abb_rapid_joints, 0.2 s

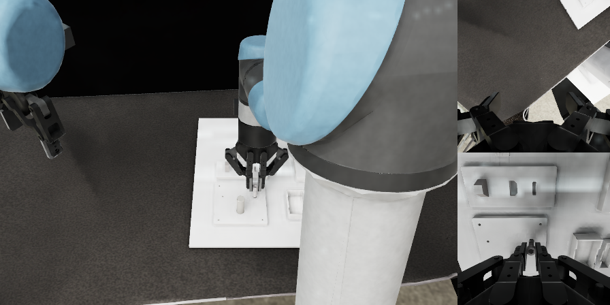R joints -177 -76 118 -121 -89 7, 433 -89 56, -21 1 -98, -8 -100 0, 12. L joints -204 -118 117 -89 -89 17, 326 254 311, 1 2 -100, -66 -75 -2, 85. Camera -117 6 717, 69 -5 -72, -7 -100 0
T_ROB_R: MoveAbsJ [-177.4,-75.5,118.5,-120.9,-88.5,7.0], vmax, fine, tool0;
T_ROB_R: g_MoveTo 11.5;
T_ROB_L: MoveAbsJ [-204.3,-117.8,116.6,-88.9,-89.0,16.8], vmax, fine, tool0;
T_ROB_L: g_MoveTo 85.0;

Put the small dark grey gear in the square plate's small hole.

T_ROB_R: MoveAbsJ [-177.5,-74.9,118.4,-121.3,-88.5,6.9], vmax, fine, tool0;
T_ROB_R: g_MoveTo 0.0;
